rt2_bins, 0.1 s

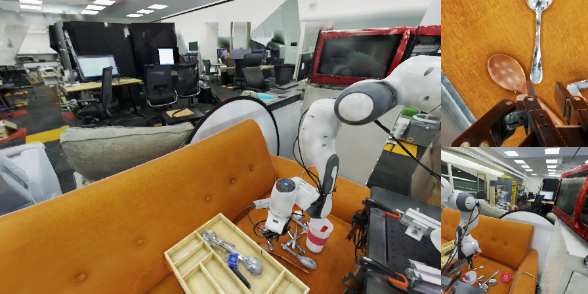R 471 41 119, 3 -2 -100, -65 -76 0, 27. Camera 335 585 903, 54 -68 -49, -79 -61 -3

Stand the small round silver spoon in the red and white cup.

0 128 128 128 128 128 128 177
